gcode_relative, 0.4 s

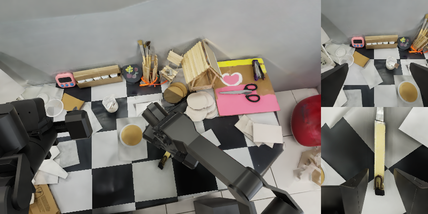R 271 -47 50, 0 1 -100, -64 -77 -1, 36. L 351 230 281, 77 -1 -63, 0 -100 2, 86. Camera 149 4 750, 37 -5 -93, -13 -99 0

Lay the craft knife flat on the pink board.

T1 G91 G1 X-1.1 Y0.3 Z-3.5 A0.0 B0.0 C0.0 S35.9
T2 G91 G1 X0.0 Y0.0 Z0.0 A0.0 B0.0 C0.0 S86.0
